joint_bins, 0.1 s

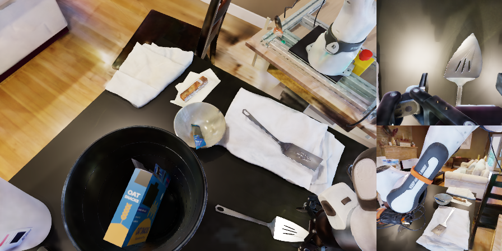R joints 38 36 -10 -106 -12 140 101, 572 276 54, 9 -21 -97, 87 49 -2, 88. Camera 816 124 737, -30 -34 -89, -74 67 0

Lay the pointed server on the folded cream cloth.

127 130 128 128 129 130 127 254
